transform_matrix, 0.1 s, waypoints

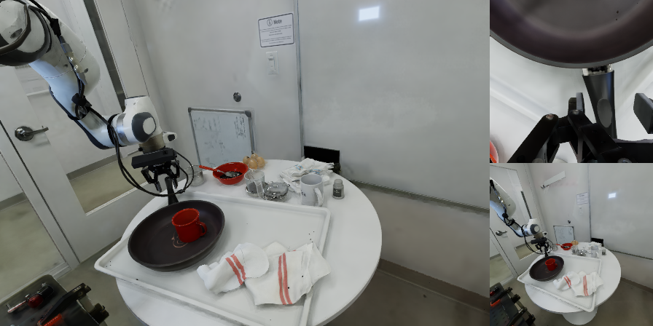R 604 244 124, 2 -1 -100, -70 72 -2, 55. Camera 128 -524 584, 70 56 -43, 56 -81 -15
matrix: -0.716 -0.698 0.018 0.604 -0.698 0.716 -0.009 0.244 -0.007 -0.019 -1.000 0.124; gripper: 0.055

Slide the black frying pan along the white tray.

matrix: -0.646 -0.764 -0.001 0.619 -0.763 0.646 -0.009 0.251 0.008 -0.005 -1.000 0.125
